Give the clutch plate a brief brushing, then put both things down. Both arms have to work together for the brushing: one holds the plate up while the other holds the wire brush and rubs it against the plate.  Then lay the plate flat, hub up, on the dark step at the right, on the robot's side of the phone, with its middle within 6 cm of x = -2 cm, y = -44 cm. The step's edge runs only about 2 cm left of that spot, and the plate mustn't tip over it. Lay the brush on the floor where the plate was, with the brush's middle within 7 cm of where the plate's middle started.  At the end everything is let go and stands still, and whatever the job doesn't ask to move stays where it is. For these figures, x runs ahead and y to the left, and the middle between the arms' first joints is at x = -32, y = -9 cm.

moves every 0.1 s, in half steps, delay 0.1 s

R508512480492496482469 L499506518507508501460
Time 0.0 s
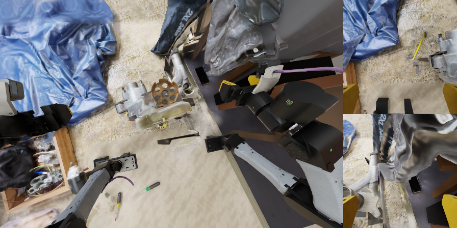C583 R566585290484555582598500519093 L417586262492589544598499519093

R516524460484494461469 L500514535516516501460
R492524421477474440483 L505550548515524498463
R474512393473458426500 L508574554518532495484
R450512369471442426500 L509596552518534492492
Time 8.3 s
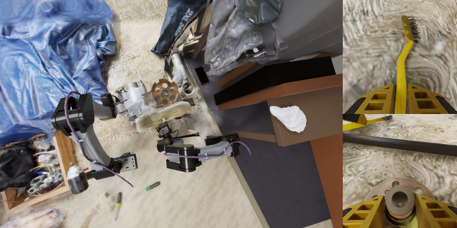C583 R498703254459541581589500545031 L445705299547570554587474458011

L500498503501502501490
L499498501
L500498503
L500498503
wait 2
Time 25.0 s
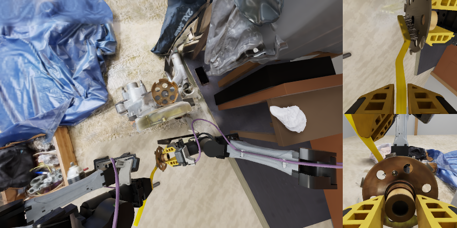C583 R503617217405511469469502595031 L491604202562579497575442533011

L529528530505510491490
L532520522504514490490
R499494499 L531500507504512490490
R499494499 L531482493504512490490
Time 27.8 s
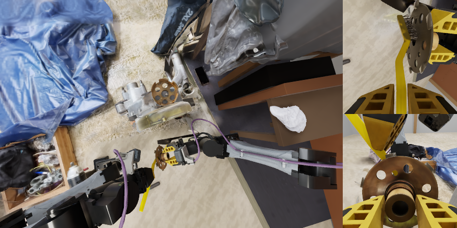C583 R503618217405513470470503595031 L492608206560580499575444536011

R499490499 L536498509505512486490
R499490499 L532480495505512486490
R500490497 L523448469505510486490
R499490499 L517424453505508486490
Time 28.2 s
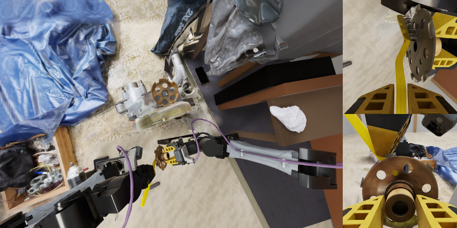C583 R503619217406513470470503595031 L492611207559581498576445534011

R500490500 L514416453504506484490
L516420468502498483490
R501508501 L520452496502494486490
R503514503500502494490 L523474513502494486490
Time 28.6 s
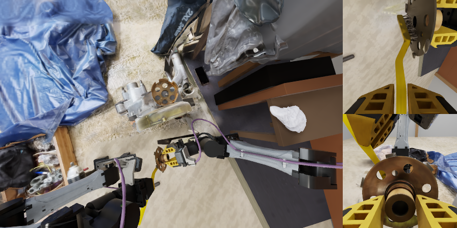C583 R503615216406509468468501595031 L492604199559580496578444529011

R502514504500504494490 L523486522502496486490
R503514503500502494490 L523490522502498486490
R503514500 L525494523505500486490
R504512496 L526498522508502486490
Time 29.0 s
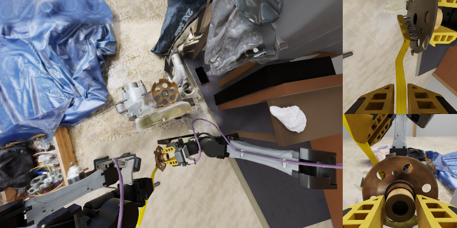C583 R502616217405510470470502595031 L492603200560580495577445533011

R504508496 L528500523509502487490
R503504497 L529500524511504485490
R503500497 L529496522509504484490
R503498497 L530492517509504484490
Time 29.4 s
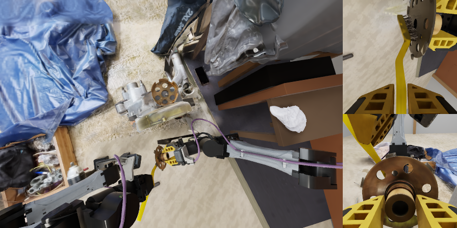C583 R503617217405512471471503596031 L491606202559580495577445533011

R503498497 L532486513509504484490
R503498497 L532484513508504486490
R503498497 L532484513508504486490
R503498497 L500500500500500500490
R503498497
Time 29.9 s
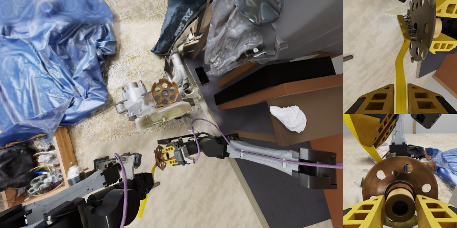C583 R503617217405512471471503596031 L491606202559580496577445533011

R503498497
R501496499
R499492499
R497492500
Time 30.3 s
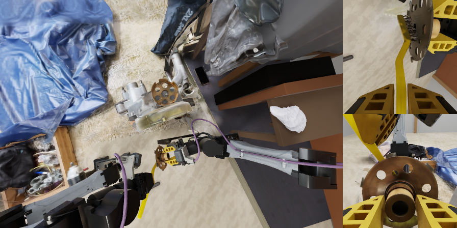C583 R503618217405512470470503595031 L491606202559580496577445533011

R497492500
R497492500
R497492500
R497492500
R497492500
R497494500
R497494500
R499494501
R500498500
hold
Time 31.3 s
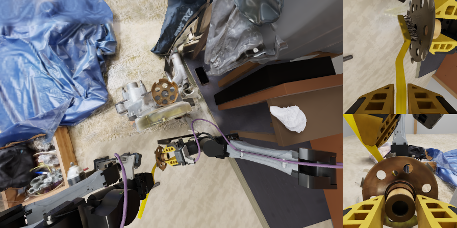C583 R503618217405511470470502595031 L492606202560580496577445533011

hold
R500504500500500497490 L487508505503494503490
R501512499500500494490 L473518508506488503490
R503522500502500486490 L469548498512488505490
R506532500502498477490 L467580488517490508490
R507536504506498467490 L493608469522502518490
R507532510508498459490 L520620467526508522490
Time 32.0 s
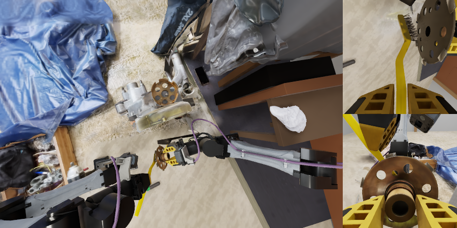C583 R504619217406515469469502595031 L488613200559581501577443530011

R510532515511498450490 L541628470529510527490
R516540521511500442490 L550632476532510530490
R525552526510502433490 L552634488536506528490
R535562527509502426490 L551632495538504524490
